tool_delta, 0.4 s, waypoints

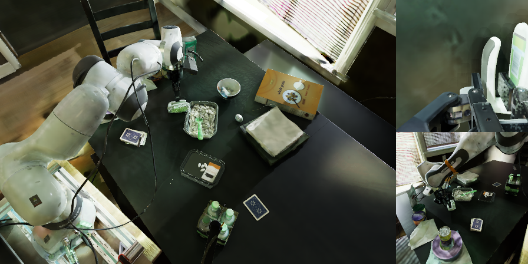R -106 1051 855, 2 95 -30, 13 -30 -94, 23. Camera 1086, 0 85 53, 100 0 0

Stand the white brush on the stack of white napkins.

R503505517499501500501
